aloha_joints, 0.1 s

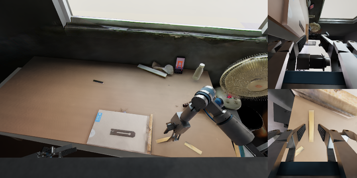R joints 133 -66 -133 -90 55 103 -59, 326 -199 246, -4 17 -98, 98 21 0, 42. L joints -78 -83 48 -72 -93 115 23, 240 321 324, 33 -94 0, 2 1 100, 47. Torso joints 132. Base. Camera 54 -1 1020, 64 0 -77, 0 -100 -1
[-1.355, -1.454, 0.832, -1.254, -1.630, 2.005, 0.409, 0.50, 2.328, -1.148, -2.318, -1.578, 0.961, 1.794, -1.026, 0.45, 0.132, 0.000, 0.000, 0.000]

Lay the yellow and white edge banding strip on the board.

[-1.355, -1.454, 0.832, -1.254, -1.630, 2.005, 0.409, 0.51, 2.304, -1.148, -2.341, -1.536, 0.941, 1.733, -1.052, 0.44, 0.132, 0.000, 0.000, 0.000]
